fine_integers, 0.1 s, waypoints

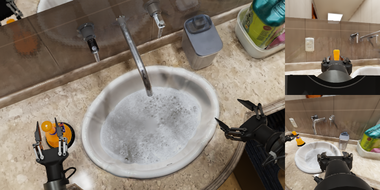R 305 -334 180, 79 23 -57, 28 -96 1, 89. L 480 174 145, 98 -17 8, -17 -99 0, 53. Camera 167 -7 1178, 26 -11 -96, -38 -92 0
30514,-33368,17978,-26470,-3889,-13914,8940,47963,17359,14462,20457,-1815,22122,5319

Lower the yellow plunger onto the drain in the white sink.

30514,-33368,17978,-26470,-3890,-13914,8940,47486,17277,15064,23201,-1072,20028,7487
